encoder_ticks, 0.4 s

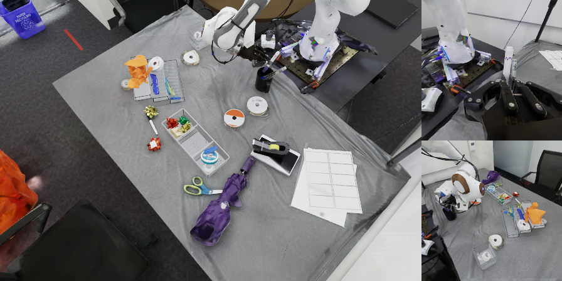R joints 2 29 -30 -123 29 81 0, 303 -55 167, -58 69 -42, 77 64 0, 14. Camera 1107 418 1129, -30 -33 -89, -74 67 0
2067,2380,1702,653,2375,2974,2051,14

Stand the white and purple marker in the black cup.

2061,2422,1709,664,2388,2992,2030,0
